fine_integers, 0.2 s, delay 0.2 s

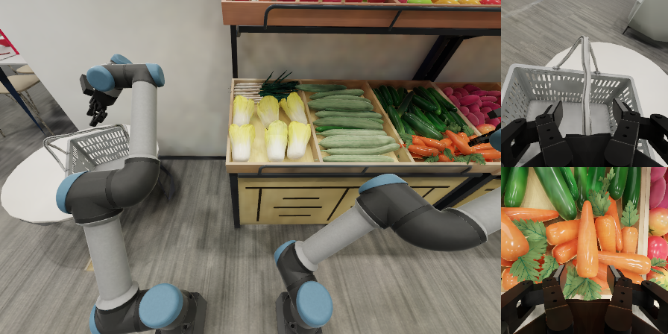R 484 -957 368, 51 -30 -81, 5 -93 37, 49. L 613 642 373, -22 69 -69, 83 50 24, 60. Camera -102 -26 827, 69 -2 -72, -1 -100 2
48364,-95718,36816,26829,2049,7297,4915,61307,64170,37278,-11024,-22073,-7554,5996

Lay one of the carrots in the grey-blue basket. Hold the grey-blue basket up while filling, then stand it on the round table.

50455,-97380,33321,27219,2056,7761,4900,60528,67433,34419,-11473,-21573,-6374,6000
